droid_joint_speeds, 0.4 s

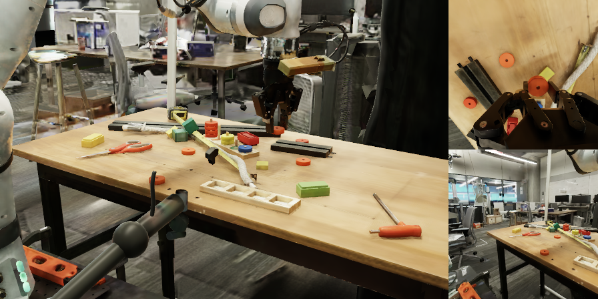R joints -21 26 4 -94 0 121 -87, 646 -205 99, 2 0 -100, -94 35 -2, 35. Camera -446 -809 437, 78 54 -30, 57 -82 0

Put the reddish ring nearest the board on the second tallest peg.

[0.12, 0.03, 0.05, 0.04, -0.01, -0.01, 0.17, 0.85]
